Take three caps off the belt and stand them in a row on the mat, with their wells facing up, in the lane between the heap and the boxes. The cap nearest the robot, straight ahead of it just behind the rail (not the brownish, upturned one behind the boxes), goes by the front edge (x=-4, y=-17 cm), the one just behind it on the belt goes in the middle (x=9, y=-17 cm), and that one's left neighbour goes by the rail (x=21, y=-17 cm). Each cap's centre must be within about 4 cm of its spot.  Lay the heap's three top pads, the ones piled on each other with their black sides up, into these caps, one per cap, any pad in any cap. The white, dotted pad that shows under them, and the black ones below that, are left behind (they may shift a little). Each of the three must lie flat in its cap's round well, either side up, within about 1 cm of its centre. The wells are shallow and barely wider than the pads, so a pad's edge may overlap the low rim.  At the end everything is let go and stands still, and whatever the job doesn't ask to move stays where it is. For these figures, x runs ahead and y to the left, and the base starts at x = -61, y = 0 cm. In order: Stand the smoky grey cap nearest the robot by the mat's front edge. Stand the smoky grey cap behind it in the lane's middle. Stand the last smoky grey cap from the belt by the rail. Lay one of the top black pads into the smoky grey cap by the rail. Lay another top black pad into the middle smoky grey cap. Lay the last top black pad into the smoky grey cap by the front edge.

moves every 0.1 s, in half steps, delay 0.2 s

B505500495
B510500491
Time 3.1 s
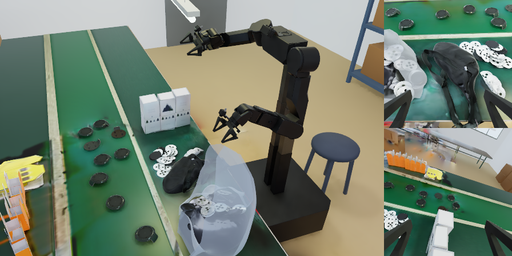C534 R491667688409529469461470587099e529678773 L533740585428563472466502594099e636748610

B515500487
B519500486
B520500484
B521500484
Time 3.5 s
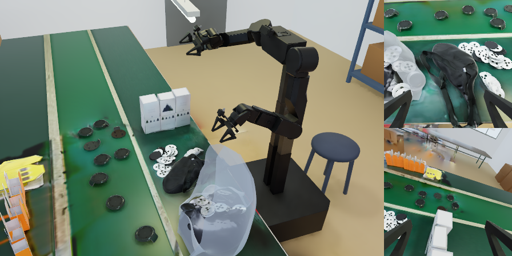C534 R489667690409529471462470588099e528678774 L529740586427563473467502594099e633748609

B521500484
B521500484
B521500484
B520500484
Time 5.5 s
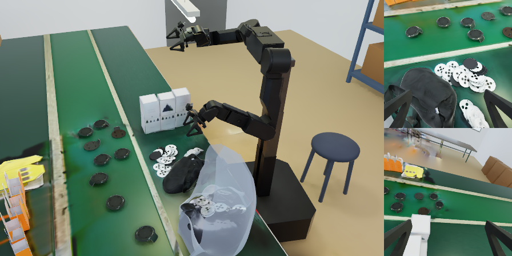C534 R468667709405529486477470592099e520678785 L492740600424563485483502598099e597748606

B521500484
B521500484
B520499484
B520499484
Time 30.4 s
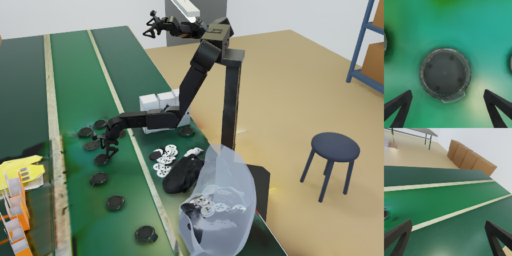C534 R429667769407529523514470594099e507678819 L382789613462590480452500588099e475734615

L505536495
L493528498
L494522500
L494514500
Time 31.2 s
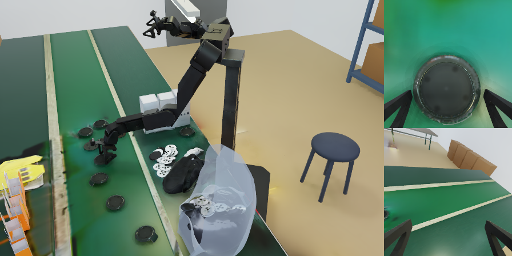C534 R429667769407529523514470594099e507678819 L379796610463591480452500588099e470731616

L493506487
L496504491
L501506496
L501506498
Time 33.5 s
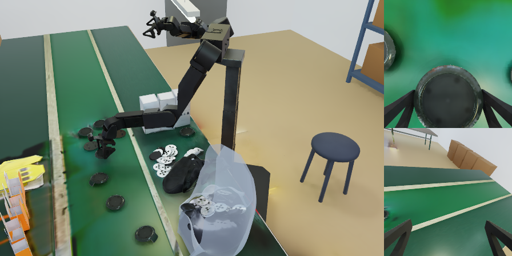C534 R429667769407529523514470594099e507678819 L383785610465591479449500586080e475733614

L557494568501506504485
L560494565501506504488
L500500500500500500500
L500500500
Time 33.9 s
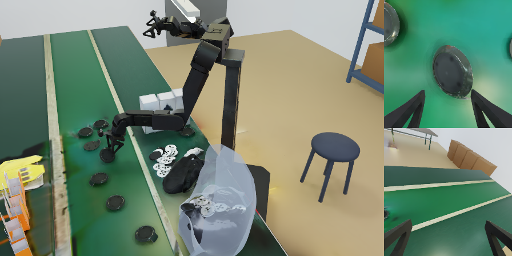C534 R429667769407529523514470594099e507678819 L395785617465591478450501586060e483738614

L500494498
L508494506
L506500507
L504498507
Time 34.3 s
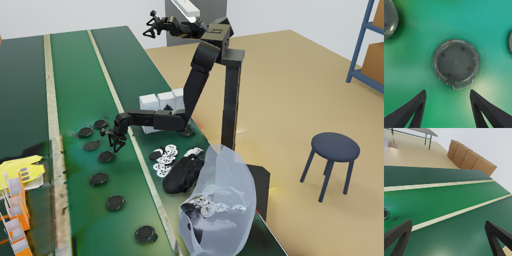C534 R429667769407529523514470594099e507678819 L394785617466591478449502586060e485739614

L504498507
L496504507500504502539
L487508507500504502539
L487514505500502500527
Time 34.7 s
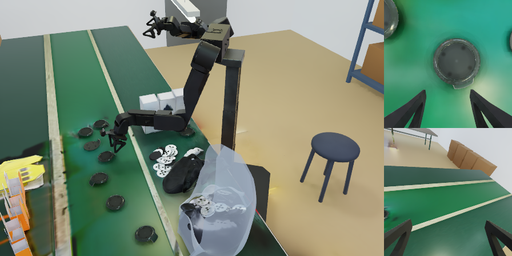C534 R429667769407529523514470594099e507678819 L394785617465591478450501587072e485739614

L487516505502500500508
L482510511
L483508513502502500500
L483510515
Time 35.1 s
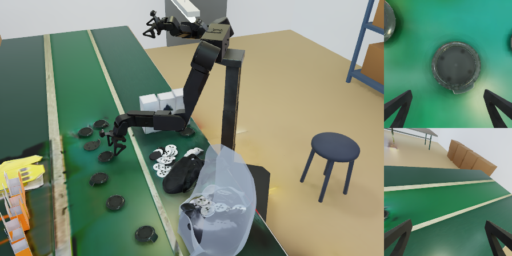C534 R429667769407529523514470594099e507678819 L392787616464590477451502587099e484738615

L487510514
L491508515
L495506514
L495504514
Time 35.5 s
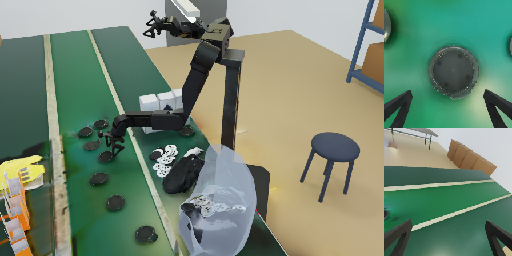C534 R429667769407529523514470594099e507678819 L390788617464590477451502587099e482738615

L495502514
L495502514
L495500514
L496500509
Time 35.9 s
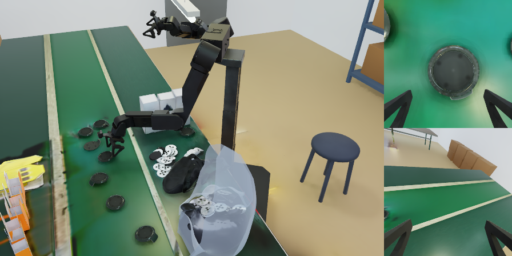C534 R429667769407529523514470594099e507678819 L390788617464590478451502587099e482738616

L499500504
hold
hold
L492522502
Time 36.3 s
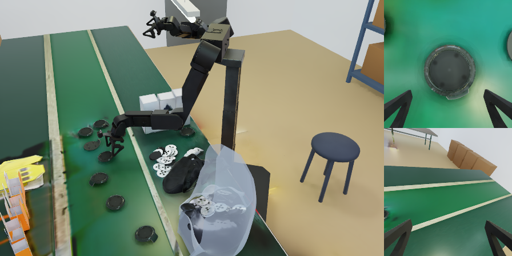C534 R429667769407529523514470594099e507678819 L390788618464591478452501587099e481738617

L486538502502500501500
L492538500
L498530490
L491524488
L491516490
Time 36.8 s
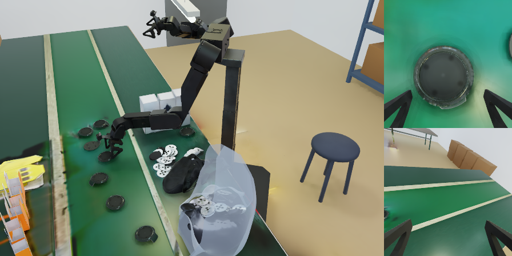C534 R429667769407529523514470594099e507678819 L387794619463590480452500588099e479737618

L491508490
L491504488
L488502486
L485498483
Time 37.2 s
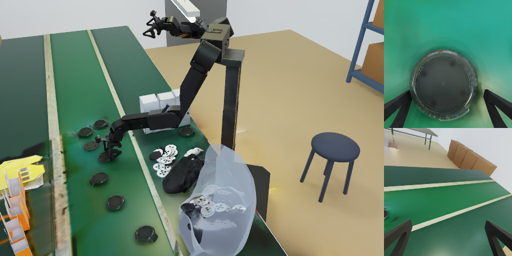C534 R429667769407529523514470594099e507678819 L385797618463591480452500588099e476736619

L487498481
L487498481
L491498480
L495498479
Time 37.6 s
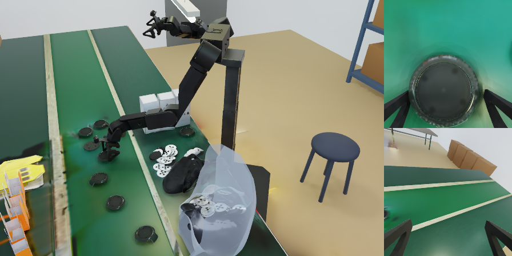C534 R429667769407529523514470594099e507678819 L382797618463591481453499588099e474734620

L499496480
L499496480
L499494480
L499494480
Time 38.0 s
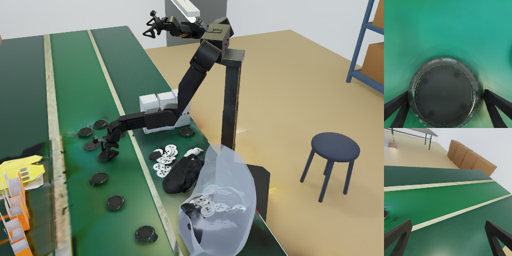C534 R429667769407529523514470594099e507678819 L382798618463591481453499588099e472734620

L499494482
L500498492
hold
hold
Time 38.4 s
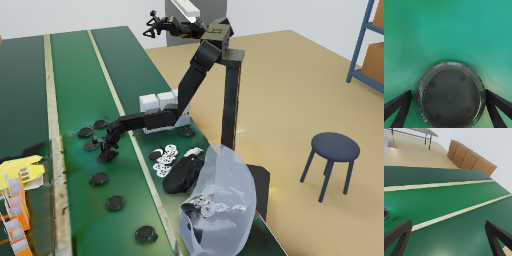C534 R429667769407529523514470594099e507678819 L382797616463591480452500588099e472733619

hold
L502500500500500500492
L502500500500502500492
L502500500500500500486
L500498498498500500491
L500500500500500500493
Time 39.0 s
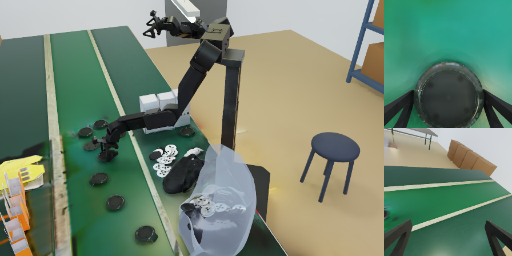C534 R429667769407529523514470594099e507678819 L382797616463591480452500588089e472733619

L500500500500500500494
L500498500500500500494
L500484500
L500470500
L502444501
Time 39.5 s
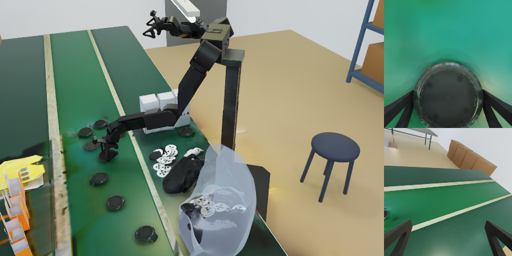C534 R429667769407529523514470594099e507678819 L382797616464591480452500588088e473734618

L509428504
L526442520495504505490
L542460537497504505490
L558486549
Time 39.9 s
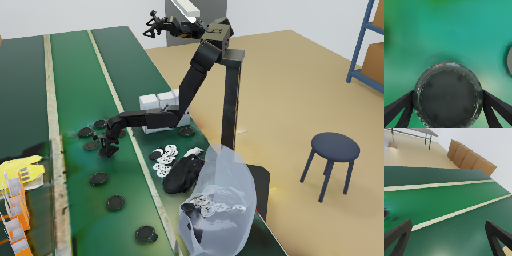C534 R429667769407529523514470594099e507678819 L385786616465591479450500587088e477735617

L561494554499506504490
L562498565501506504490
L564498566502506501490
L563496562
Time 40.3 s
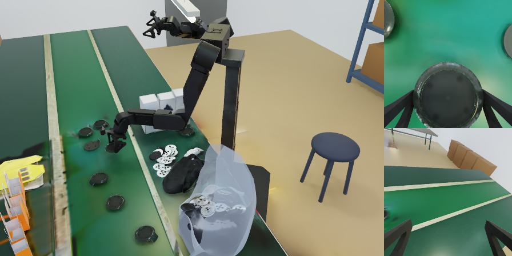C534 R429667769407529523514470594099e507678819 L397785622464591478450502587088e487740616

L561494561
L563496560
L565498562
L567498559
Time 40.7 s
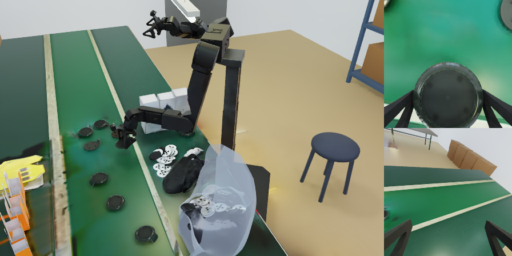C534 R429667769407529523514470594099e507678819 L408784630464591478451502587088e496744618

L567498561
L567498559
L567500559
L568500557502506501490
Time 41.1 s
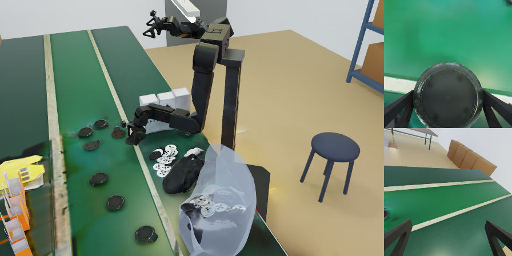C534 R429667769407529523514470594099e507678819 L421784638464590477451502587088e506747621

L568500557504508501490
L570500556504514501490
L570498554502518501490
L571498552502520500490
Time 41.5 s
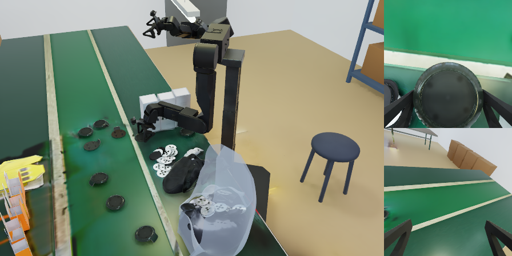C534 R429667769407529523514470594099e507678819 L433785646463591480455502589088e516749623

L571498552504522499490
L569496551502522501490e566498508
L571496550502520501490e568496509
L574500553506518499490
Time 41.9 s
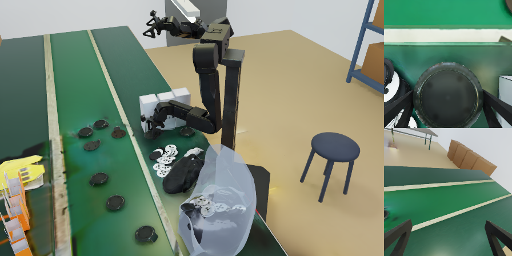C534 R429667769407529523514470594099e507678819 L446786653460590484468503595088e527748622

L571498552504520501490
L543496532502512501490
L537508530504512499490
L530516529502512501490
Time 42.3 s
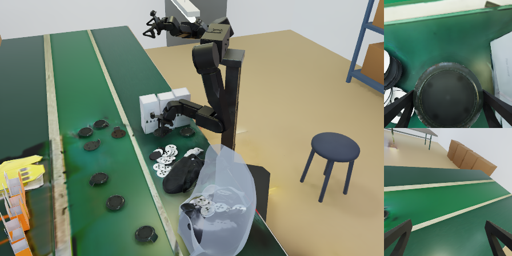C534 R429667769407529523514470594099e507678819 L459787659460591489478502598088e537747621

L541524531503512497490
L534520520501508496490
L516522514
L511526512
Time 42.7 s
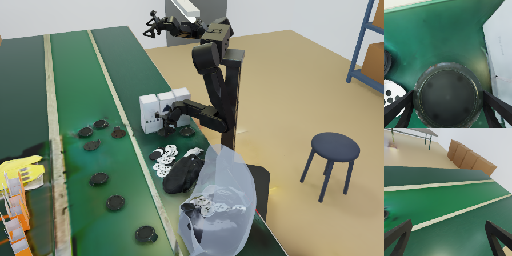C534 R429667769407529523514470594099e507678819 L462789663457590493485501599088e541746621

L515532511
L515526511
L515524511
L515524511
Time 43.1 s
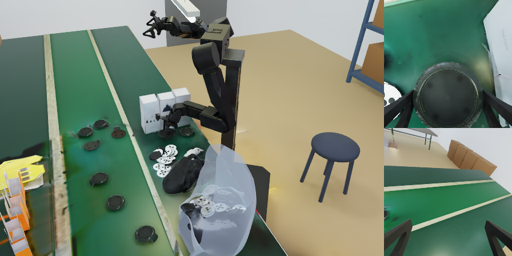C534 R429667769407529523514470594099e507678819 L462792663456590492485501599088e541746621

L515524511
L515524511
L513518509
L513512509
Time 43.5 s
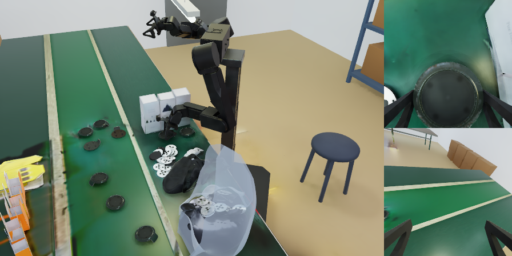C534 R429667769407529523514470594099e507678819 L462795664456590493486501599088e541746621

L510508508
L510506508
L510508508
L510506508
L507506504
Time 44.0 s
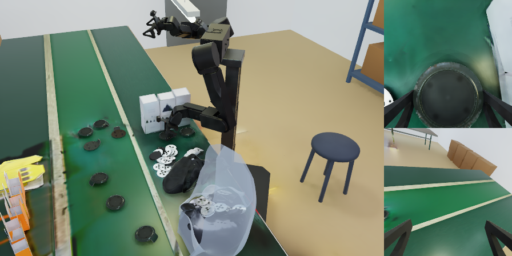C534 R429667769407529523514470594099e507678819 L463796664457590493486501599088e542746622

L504502501
hold
hold
hold
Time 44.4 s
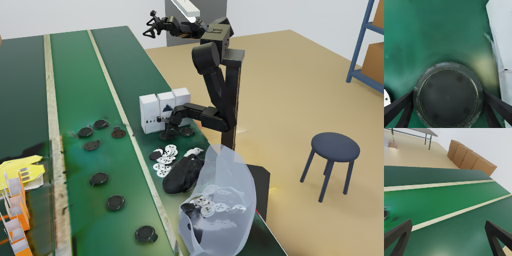C534 R429667769407529523514470594099e507678819 L464797665458590493486501599088e542746622

L500500502500498500514
L500500500500498500512
L500500500500500500510
hold
hold
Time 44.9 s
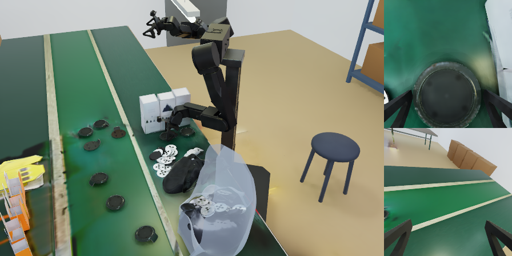C534 R429667769407529523514470594099e507678819 L464797665458591493486500599098e542746623

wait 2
L500478498
L500456500
L486434493
L474424488504500507500
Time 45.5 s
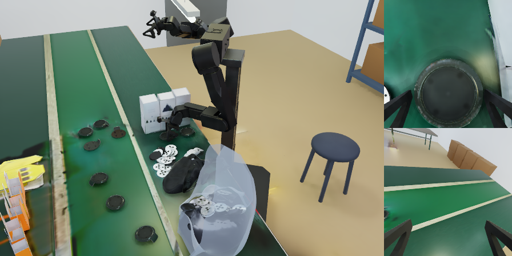C534 R429667769407529523514470594099e507678819 L465795664461592492485502599099e542746622

L458444465501500510500
L445466454501498510500
L436480442500496508500
L432482443499496511500
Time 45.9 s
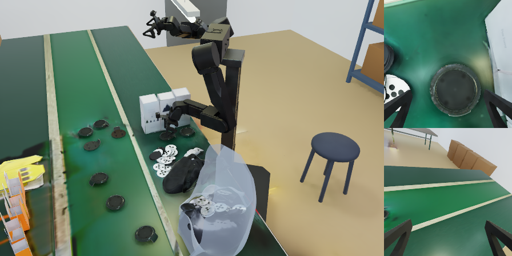C534 R429667769407529523514470594099e507678819 L462788659460591492484501599099e540745618

L438486444498496509500
L440490443498496507500
L440492441498496507500
L440494441498498507500
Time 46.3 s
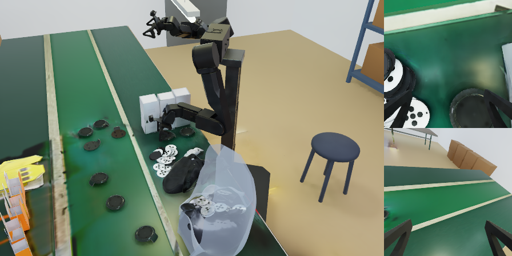C534 R429667769407529523514470594099e507678819 L452787648457590491481500598099e535744611

L441494439498498507500
L441494439495496505500
L441494439495494505500
L440496443500496506500
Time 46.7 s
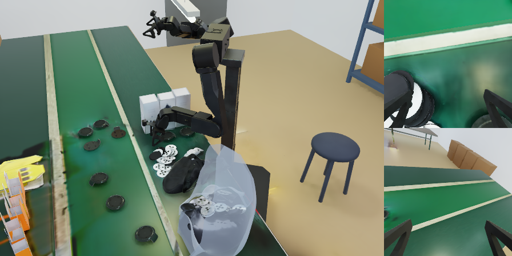C534 R429667769407529523514470594099e507678819 L443787637455589489479501598099e530743606

L441494439498496507500
L442494436495496505500
L440494441497496505500
L441494439497496505500
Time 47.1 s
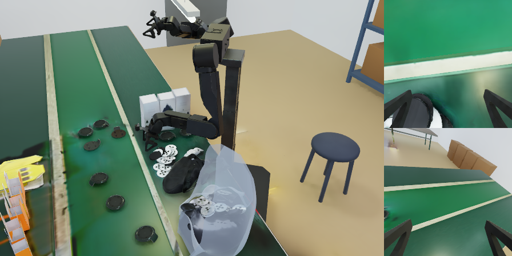C534 R429667769407529523514470594099e507678819 L434788627454588488476500597099e525741601

L440494437497496505500e468492488
L443494438497496505500e468492488
L443494440499494504500
L443492438497494505500
